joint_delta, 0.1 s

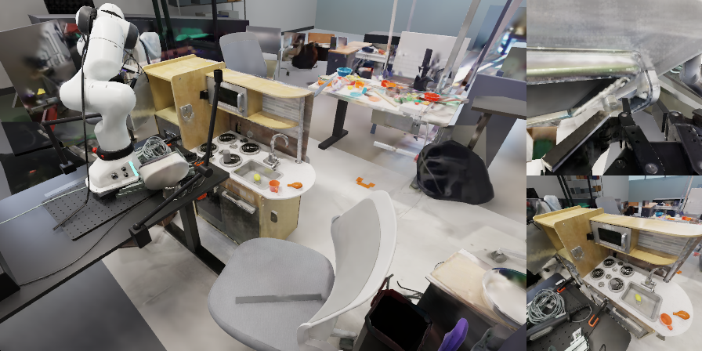R joints 38 46 36 -85 -26 71 -38, 244 420 337, -16 -76 -64, -82 -25 51, 31. Camera -317 -1081 903, 60 54 -60, 67 -74 1

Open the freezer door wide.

R529561488606565466569469
